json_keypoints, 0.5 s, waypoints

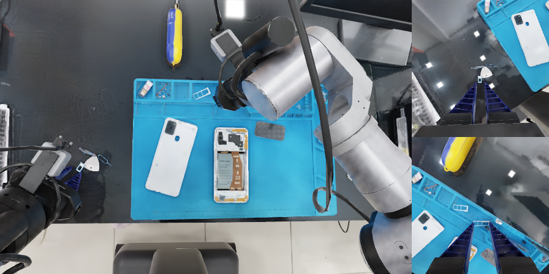R 471 -118 32, 20 14 -97, 57 -82 0, 37. L 292 204 29, 42 -25 -87, -50 -86 1, 20. Camera 301 11 693, 10 -11 -99, 1 -99 11
{"right": {"points": [446.5, -134.9, 148.7, 454.7, -94.6, 32.4, 486.9, -141.2, 32.3]}, "left": {"points": [241.1, 234.4, 133.1, 282.0, 186.8, 28.9, 302.1, 221.4, 28.7]}}

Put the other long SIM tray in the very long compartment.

{"right": {"points": [447.0, -135.0, 140.9, 456.2, -96.0, 24.7, 486.2, -139.4, 24.6]}, "left": {"points": [244.9, 234.9, 123.9, 286.1, 187.3, 19.8, 305.8, 220.7, 19.6]}}
